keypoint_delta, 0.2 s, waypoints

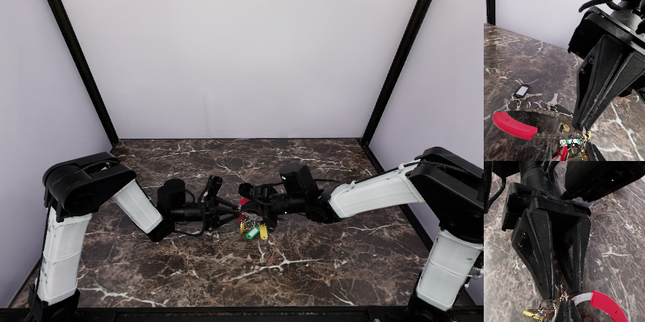R 11 563 443, -84 48 24, 15 -22 96, 2. L -22 583 447, 99 12 10, 13 -30 -94, 27. Camera 656, 0 65 76, 100 0 0

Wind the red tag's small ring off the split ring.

R500500500500498504499500495 L504507504499500502500498494
